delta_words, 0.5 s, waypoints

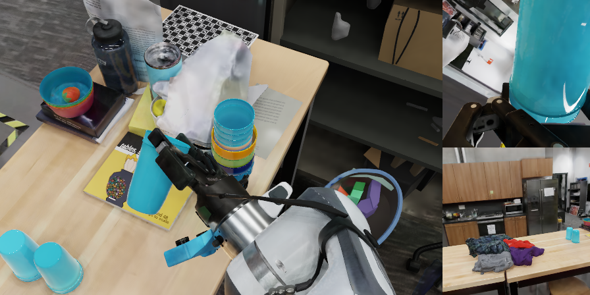R -84 556 416, -63 -15 76, -39 -79 -48, 74. Camera 910, 0 82 58, 100 0 0

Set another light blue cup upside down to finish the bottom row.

R left 66 down 91 near 62 tipnear 34 tipleft 17 close 21
